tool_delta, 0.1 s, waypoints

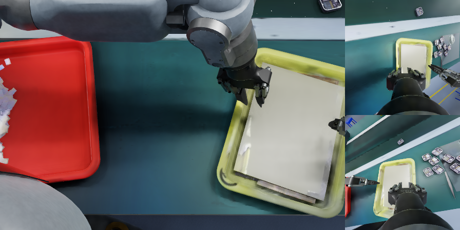R 321 771 262, -17 89 42, 92 30 -27, 29. L 163 772 312, 33 94 -11, 90 -34 -28, 27. Camera 841, 1 94 35, 100 -1 0

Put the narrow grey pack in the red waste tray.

R499500501501498501499 L501504502500500500498
